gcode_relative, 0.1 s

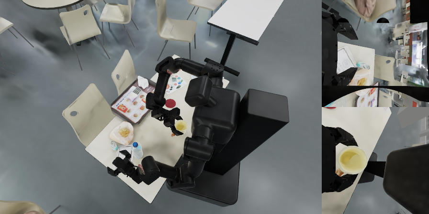R 111 -29 65, -69 -14 -71, -20 98 0, 92. L 480 336 114, 78 -24 -59, -27 -96 2, 108. Camera 92 585 1312, 15 -50 -85, -96 -29 0

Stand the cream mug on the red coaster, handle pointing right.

T1 G91 G1 X0.2 Y0.3 Z6.1 A0.0 B0.0 C0.0 S75.4
